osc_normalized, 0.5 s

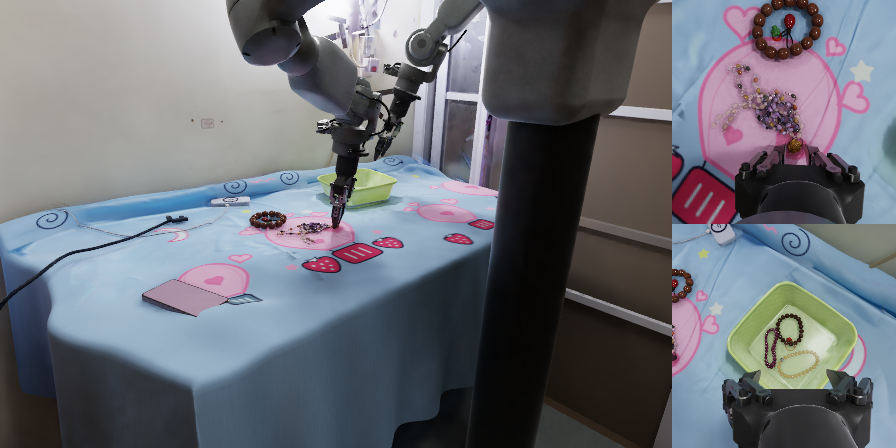R 538 -198 122, 26 23 -94, 51 -86 -7, 89. L 436 51 13, 14 9 -99, 54 -84 0, 28. Camera -330 730 391, 70 -62 -35, -66 -75 0

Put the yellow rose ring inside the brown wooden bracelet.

[0.000, 0.000, 0.000, 0.000, 0.000, 0.000, -1.00, 0.004, 0.000, -0.014, -0.001, -0.005, -0.006, 0.75]
